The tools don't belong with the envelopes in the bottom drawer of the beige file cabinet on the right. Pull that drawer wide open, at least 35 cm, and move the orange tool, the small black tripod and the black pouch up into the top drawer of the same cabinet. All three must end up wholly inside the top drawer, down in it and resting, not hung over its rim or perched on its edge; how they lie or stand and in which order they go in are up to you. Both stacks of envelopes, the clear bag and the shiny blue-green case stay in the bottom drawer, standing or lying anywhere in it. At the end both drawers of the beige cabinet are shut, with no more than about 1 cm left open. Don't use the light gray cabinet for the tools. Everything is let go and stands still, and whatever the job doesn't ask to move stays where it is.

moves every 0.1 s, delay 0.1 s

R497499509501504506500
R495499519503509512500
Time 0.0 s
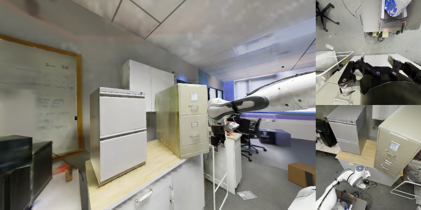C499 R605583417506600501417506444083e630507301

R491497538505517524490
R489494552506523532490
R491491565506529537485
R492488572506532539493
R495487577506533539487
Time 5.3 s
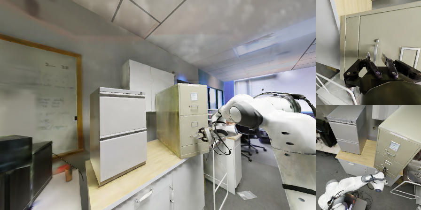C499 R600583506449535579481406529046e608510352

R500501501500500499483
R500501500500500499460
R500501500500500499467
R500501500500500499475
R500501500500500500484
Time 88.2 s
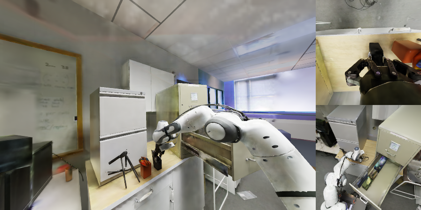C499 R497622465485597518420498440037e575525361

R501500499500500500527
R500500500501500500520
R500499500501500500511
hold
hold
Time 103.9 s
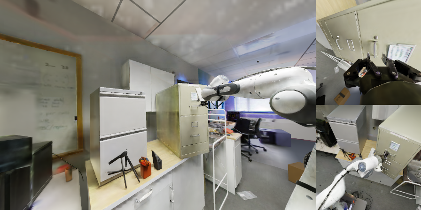C499 R602500496489548587492412547046e619503325

R492507526
R493504520
R494501514
R495500511
R495499507501497500500
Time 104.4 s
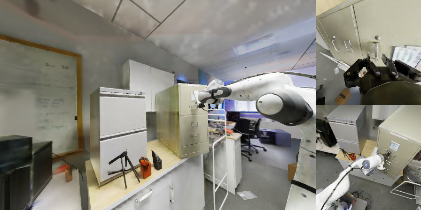C499 R601504504490548587493412548046e616504333

R495498505501497500500
R495498503501497500500
R496498502501497500500
R496499502
R496499502
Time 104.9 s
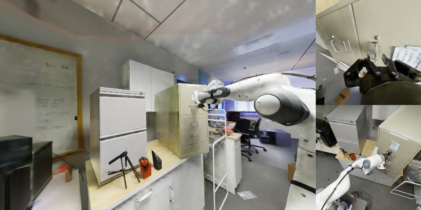C499 R601504505490548587493412547046e616504334

R496500502
R497500502
hold
hold
hold
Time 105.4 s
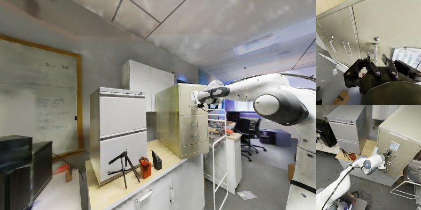C499 R600504505488547587492412546046e616504335

hold
hold
R500500501500500500482
R500501502500500500483
R500501502500500500460
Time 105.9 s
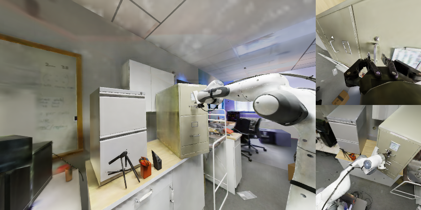C499 R600504506488547587492412546038e616504335

R500501502500500500467
R500501501500500500475
R500500501500500500484
R500498501500500501488
R500498501500501501488
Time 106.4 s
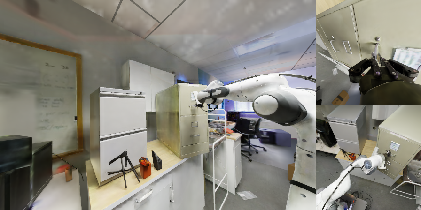C499 R600505506487548587491412547012e616504335

R500498501500501501488
R500498501
R500498501
R500498501
R500498501
R500498501
R500498501
R500498501
R500498501
R500498501
R500498501
R500498501
R500498501
R503497493
R506497485
R511497470
R517497455498501501490
R525498433497501500490
R532498415496501500490
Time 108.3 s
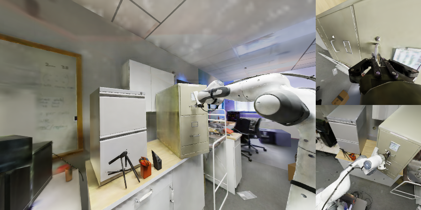C499 R601505504487548587491412547012e617504332

R538498400494501500490
R541498390493501500490
R543498386492502500490
R544498385493503500490
R544499386493503500490
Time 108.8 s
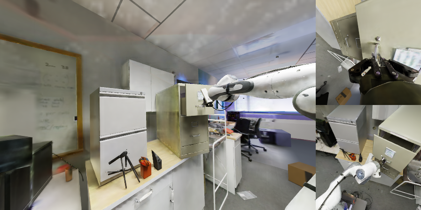C499 R609505480486553584489415552012e625504312

R544499388494504499490
R543499390494504499490
R543499392494504498490
R543499393493504498490
R543499394493505498490
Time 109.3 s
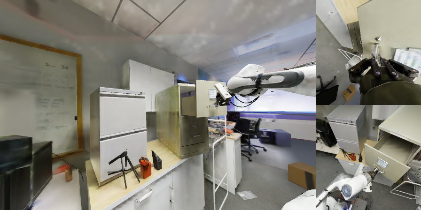C499 R621505449485560579488420559013e631512287

R543500395493505498490
R543500396493506498490
R542500398493506498490e488542444
R542500400493506497490
R540500406493506497490
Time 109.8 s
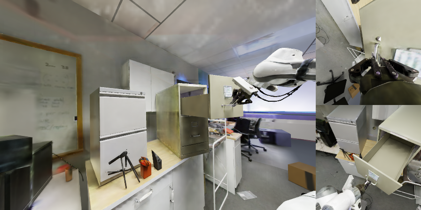C499 R632504419485567573486426566013e632523269

R538501412493506497490
R534501422493507498490
R531501430493507498490
R528501441494507498490
R525501449494507498490
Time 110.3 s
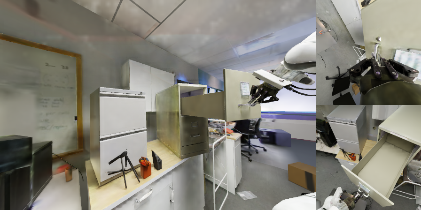C499 R640504396485571569484430569013e630532259

R520501461495507498490
R517501470496508498490
R515501476497508498490
R514501478497508498490
R514501478497508498490
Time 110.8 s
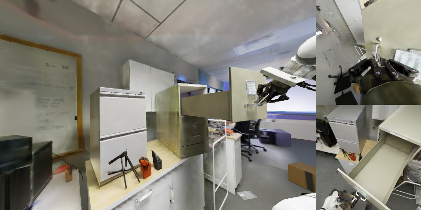C499 R643504391485572567484431571013e630534258

R514501478497508498490
R514501478497508498490
R514501478497508498490
R511501482498506499490
R509501486498505499490
R507501488499504499490
R505501491499503499490
R503501493500502499490
R502501496500501500490
R500501498
R499501499501501500490
R499501499501501501514
R500501499501501501513
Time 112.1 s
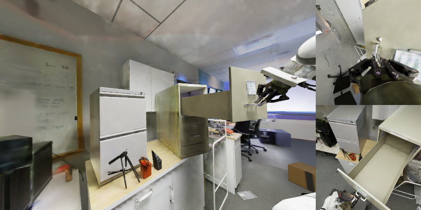C499 R643504391485572567482431570012e631534258

R500501499500502501513
R500502498500502500505
R500502497
R501502497
R501502497
R500503498
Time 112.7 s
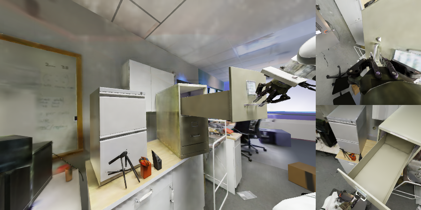C499 R642504391484572568482430569025e631535258

R500504499
R500504499
R501503500
R503502500
R503501500
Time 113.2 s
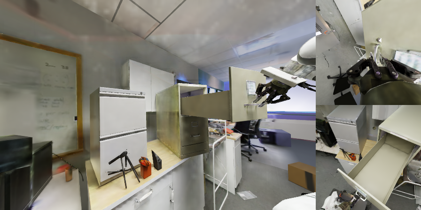C499 R642504390485572568483430570025e631535257

R503500500
hold
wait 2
R503492490
R506484479
R491479461501490493500
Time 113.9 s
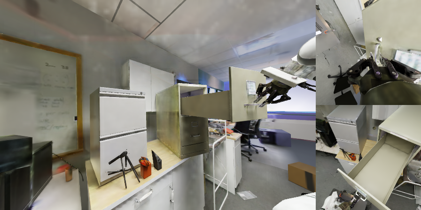C499 R643504390486572568484430570025e631536257

R475478446500480486500
R451489447500468477500
R434499454501460472500
R423513467500456470500
R419523477500454468500
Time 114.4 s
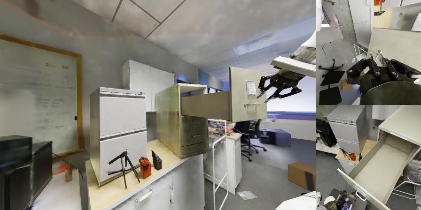C499 R629499374484574566452436560025e634540254

R418532489499455468507
R419537497499455468507e527494515
R421541507499458470509e523487520
R423541515500459471500
R423541524499461475506
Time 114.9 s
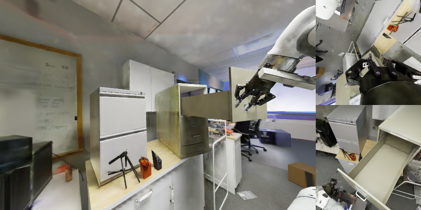C499 R595512371482581556407467518036e645539260

R424541530498461477500
R426543534496463481506
R427544537494464484500
R430545540491466488508
R431546542489468491500
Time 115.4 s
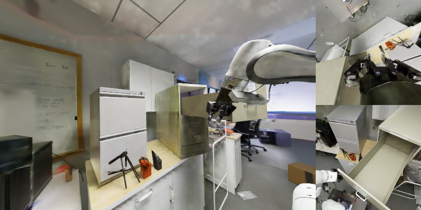C499 R571528382481586547402488482043e648529271

R433547545487471495507
R433548546486473498500
R434548547485475500506
R435547548486478501500
R437544551487481501506
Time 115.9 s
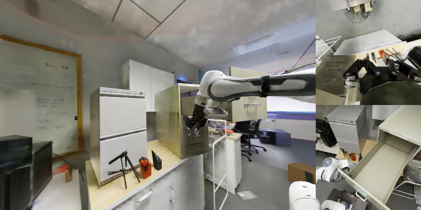C499 R549548399476593529411491455052e641513292

R438543554488484501500
R439543558490486500507
R440543561492488500500
R441544563495490499505
R442545565497491498500
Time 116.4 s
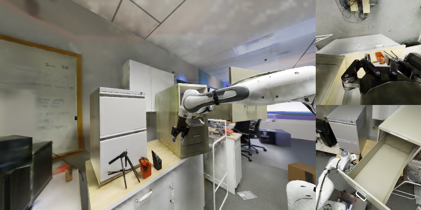C499 R531567419474595515418486445062e623504316

R444545566500492497500
R444545567501493497500
R446545568503494496500
R447545569505495495500
R452541565506495495500
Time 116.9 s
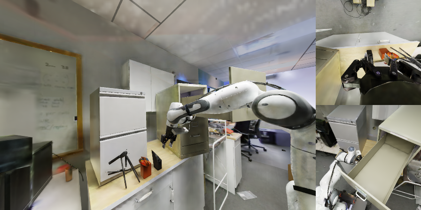C499 R514586441479596516420492441063e602506337

R457537561506495494500
R467527550506495494500
R473519540505496495500
R482508527504496497500
R488501517503497498500
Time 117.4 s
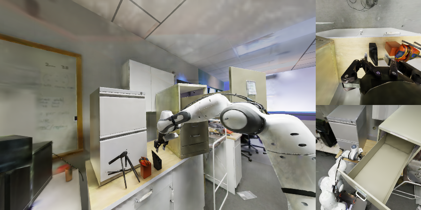C499 R503600458483596521421499439063e586514351

R492496510502497498500
R494495506501497499500
R495496504501497499500
R496498503500497498500
R497500502500497498500
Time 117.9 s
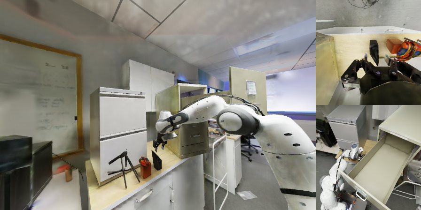C499 R501600461483596523421501438063e584516353

R498501501
hold
hold
hold
hold
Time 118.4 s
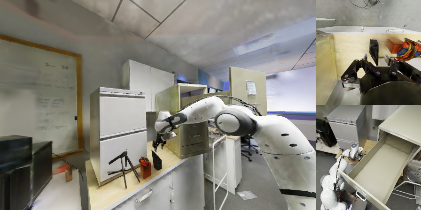C499 R500600462484596522423502437063e583517354

hold
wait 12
R499507500500502500500
R497513502
R495525505500504501500
R492535508500506501500
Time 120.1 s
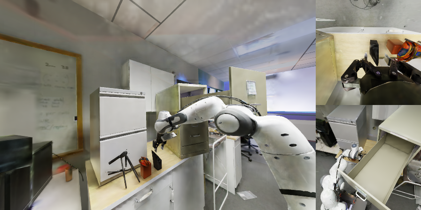C499 R501602462485597521423502437063e582518355

R489542511501505501500
R488545513501504502500
R488541513501503502500
R488536512501503502500
R489527511501503503500
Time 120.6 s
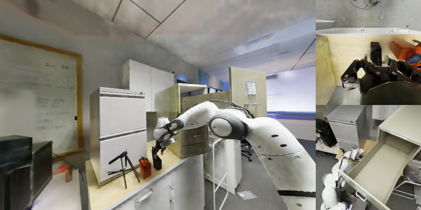C499 R499615464487597522422503438063e578521358

R490520510501503503500
R491511508501503503500
R492506507501503504500
R492502506501503504500
R492502506500503504500
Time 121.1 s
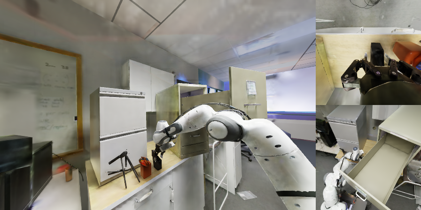C499 R498621465487597522422504438063e576524360

R493502505500503503500
R493502505500503503500
R493502505500503503500
R494502504500502503500
R496502503
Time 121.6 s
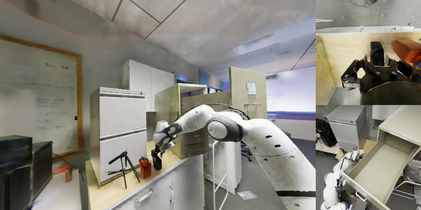C499 R497621466486596523420503440063e576524360

R498501502
hold
hold
hold
hold
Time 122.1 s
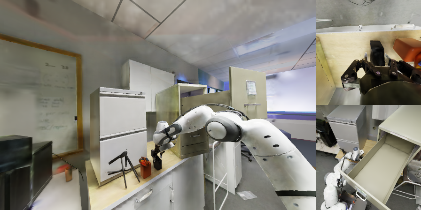C499 R497622467485596523420501440063e576525361

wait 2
R501500499500500499460
R501500499500500499460
R501500499500500499460
R501500499500500499460
R501500499500500499460
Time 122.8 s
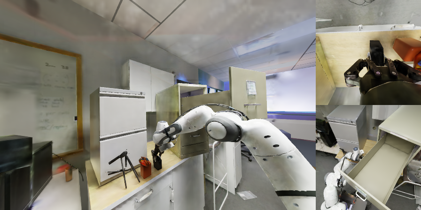C499 R496621467484596523420501440040e576525361

R501501498500500499463
R501501498500500499464
R501501498500500499464
R501501498
R501501498
R502501499
R502501499
R502501499
R502501499
R502501499
R502501500
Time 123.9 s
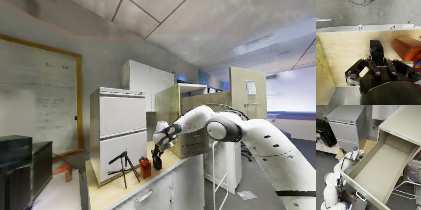C499 R496621467485596523420502440036e576525361

R502501500
R502501500
R502501500
R502501500
R502501500
R502501500
R502501500
R502486500
R502472500
R505449500505500494490
R505427501511500490490
R503423499513500491490
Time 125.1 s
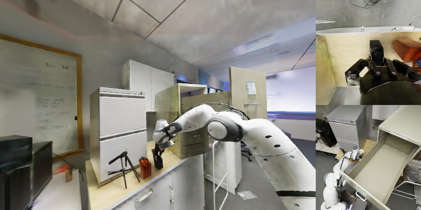C499 R499617467490596524420507440036e576524359

R501428496511501494490
R500451497507501498490
R500471501504501500490
R498485503
R497491504
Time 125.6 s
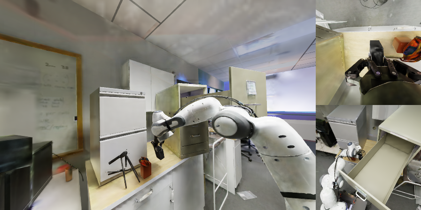C499 R501598465499594534421520442036e578519353

R494492503
R493492502502499502490
R493492502502499502490
R494493502502499502490
R495494502
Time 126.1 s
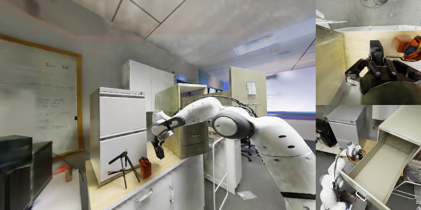C499 R500597466499594535421520443036e578519353

R497497502
hold
hold
hold
hold
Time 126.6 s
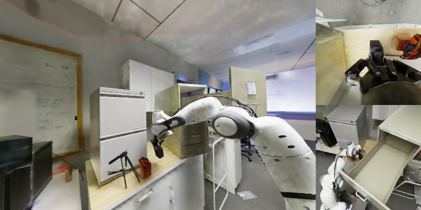C499 R499596466498593536421520443036e579519353

hold
R505486498501501500490
R509470498503502499490
R516446497505505499490
R522428494506507500490
R528416491505509502490
R533412491505511503490
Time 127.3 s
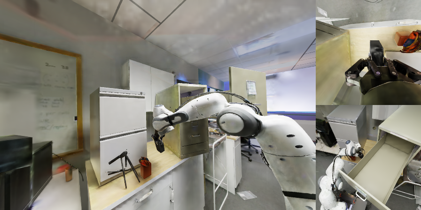C499 R503581467499591542418523447036e583515350

R536413491505512505490
R537416492505512506490
R536419493505512507490
R536421493505512507490
R537422493505513508490
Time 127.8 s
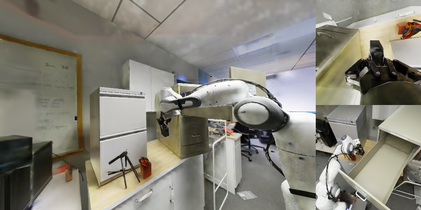C499 R515547465497586551410519461036e594509342

R537422493506513508490
R537421493506513509490
R538421493507513510490
R539422493507513511490
R540423494508513511490
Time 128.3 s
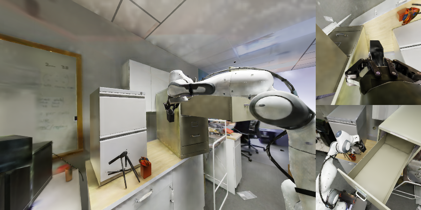C499 R530515463494580560403510478036e603505336

R541424493508513511490
R542425493509513511490
R543426492509514511490
R544427492509514512490
R547430491509515512490
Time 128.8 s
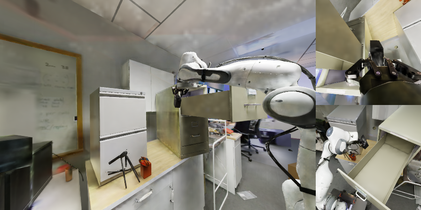C499 R547484460493569572400495495036e609504331

R550432491509516512490
R558441490507518512490
R564448489505520511490
R573470488500524510490
R578488487495527509490
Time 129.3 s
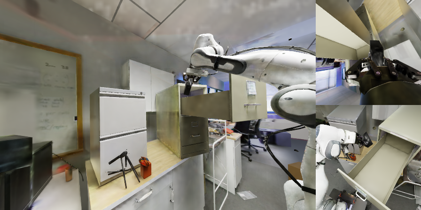C499 R570459455499559580404478516036e614503329

R575517484487528508490
R570536481481528508490
R558555477476526508490
R548565474473524508490
R536573472470521509490
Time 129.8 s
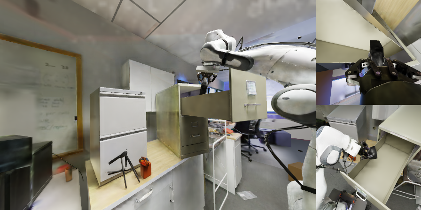C499 R600467445519574564419475553036e616503328

R527578470468519509490
R519575473470516508490
R513571475473514507490
R505559482478510505490
R499549485483507505490
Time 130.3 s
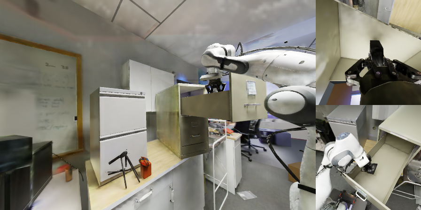C499 R613492434525592529438493578036e616504330

R494537491488503504490
R492529494492501504490
R491523495495499504490
R491519495497498504490
R490514496498498505490
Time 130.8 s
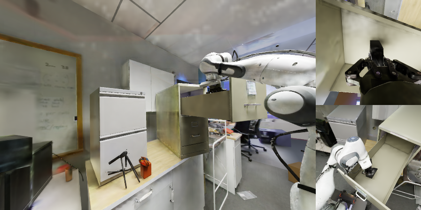C499 R615503432527595516443502582036e617503330

R489509498499498504490
R488507499499497504490
R487506500500497504490
R488506501500497504490
R488505501499498504490
